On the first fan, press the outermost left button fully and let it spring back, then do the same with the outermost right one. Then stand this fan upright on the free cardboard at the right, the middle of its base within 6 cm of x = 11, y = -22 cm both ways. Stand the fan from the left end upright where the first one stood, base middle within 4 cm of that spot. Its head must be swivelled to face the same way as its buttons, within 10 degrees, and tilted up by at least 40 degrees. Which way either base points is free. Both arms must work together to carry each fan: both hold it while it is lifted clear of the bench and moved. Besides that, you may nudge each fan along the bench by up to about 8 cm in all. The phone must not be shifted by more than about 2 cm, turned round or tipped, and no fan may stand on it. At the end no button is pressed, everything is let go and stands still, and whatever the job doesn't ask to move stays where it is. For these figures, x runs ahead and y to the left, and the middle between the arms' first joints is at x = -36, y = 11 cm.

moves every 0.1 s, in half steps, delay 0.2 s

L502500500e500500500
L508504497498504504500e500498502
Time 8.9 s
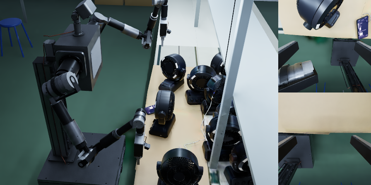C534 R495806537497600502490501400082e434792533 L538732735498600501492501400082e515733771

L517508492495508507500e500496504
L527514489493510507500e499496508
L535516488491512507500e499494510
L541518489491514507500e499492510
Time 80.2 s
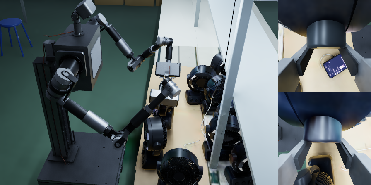C534 R530772597501589546598508483036e473767535 L540773648494586449402505520036e498766737

R500522496e489516511 L498518496
R498520500 L500518496e502502518
R498516498 L500516496e504500520
R500516500 L500514500
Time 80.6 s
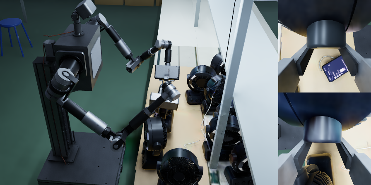C534 R530776596501589545598507484036e471769535 L540777647495586449402506519036e497768737

R500516500 L500512498
R500512498 L500510498
R500510498 L498508498
R500510500 L500508498
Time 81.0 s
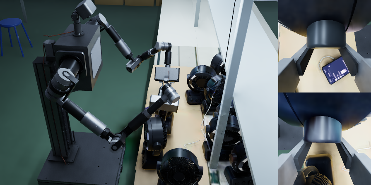C534 R530779596501589545598507484036e469770534 L540780647495586449402506519036e497768740

R500510500 L500508498
R500510500 L500506498
R498508500 L500506498e503498512
R500508500e497506510 L500506498e503498512
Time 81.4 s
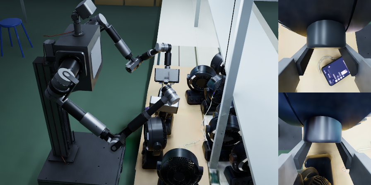C534 R530781596501589545598507484036e468771534 L540782647495586449402506519036e496769740

R500508500e497506510 L500506500
R498506502 L500504500
R500506500 L500502498
R500504498 L500502498
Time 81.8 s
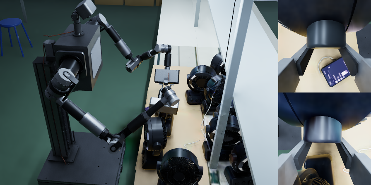C534 R530782596501589545598508484036e468772535 L540784647495586449402506519036e496769742

R500504500 L500504498
R500506500 L500504498
R500506500 L500502498
R500506500 L500504498
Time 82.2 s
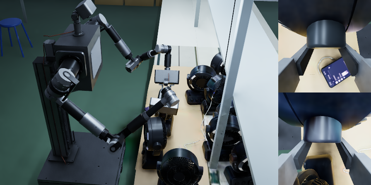C534 R530783596501589545598507484036e467773535 L540784647495586449402506519036e496769742

R500506500 L500504500
R500506500 L500504500
R498506500 L500504500
R498508500 L500504498
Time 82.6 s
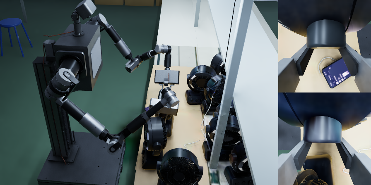C534 R530784595501589545598507484036e467773535 L540784646495585448402506519036e496770742

R500506500 L500504498
hold
hold
hold
